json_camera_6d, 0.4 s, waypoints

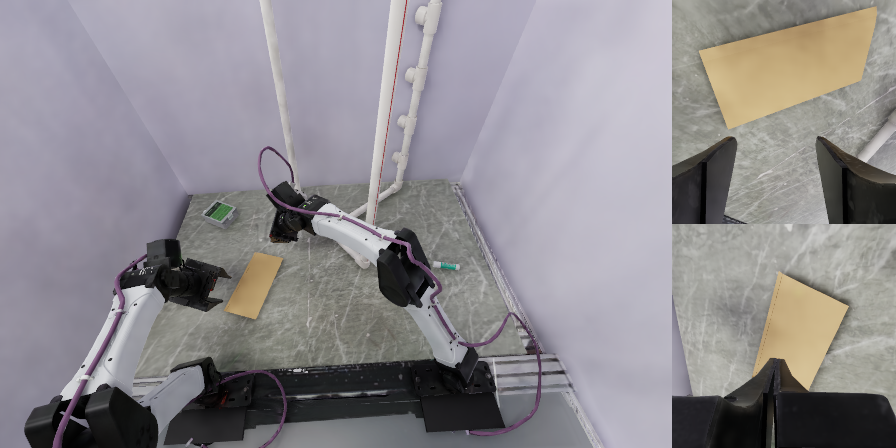R -187 41 822, -50 13 86, 85 30 44, 0. L -318 178 748, 6 23 97, 27 -94 20, 61. Camera 809, -3 -63 -78
{"right": {"position": [-0.187, 0.041, 0.822], "rotation": [0.194, -0.946, 0.262, 0.845, 0.296, 0.445], "gripper": 0.000}, "left": {"position": [-0.318, 0.178, 0.748], "rotation": [-0.960, -0.254, 0.121, 0.274, -0.940, 0.204], "gripper": 0.061}}

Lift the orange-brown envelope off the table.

{"right": {"position": [-0.216, 0.041, 0.879], "rotation": [0.258, -0.888, 0.381, 0.765, 0.428, 0.481], "gripper": 0.000}, "left": {"position": [-0.311, 0.221, 0.777], "rotation": [-0.979, -0.139, 0.148, 0.176, -0.945, 0.275], "gripper": 0.060}}
